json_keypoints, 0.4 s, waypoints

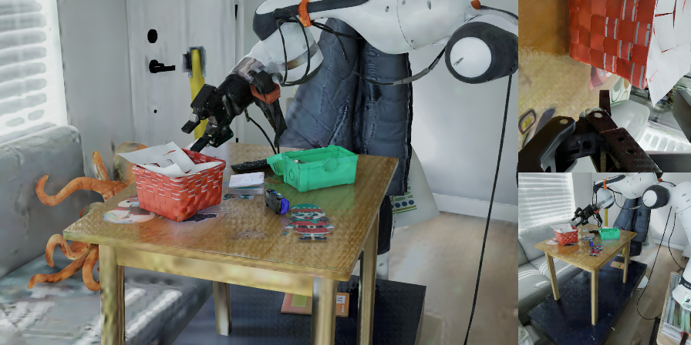R 812 -7 101, 37 79 -48, 11 48 87, 51. Camera 300 1217 486, 27 -90 -33, -96 -29 0
{"arm": {"points": [766.9, -102.2, 159.5, 807.6, -24.1, 70.8, 815.7, 9.7, 132.2]}}

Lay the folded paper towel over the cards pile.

{"arm": {"points": [778.1, -110.4, 153.3, 821.2, -28.4, 69.4, 825.9, 3.1, 131.7]}}
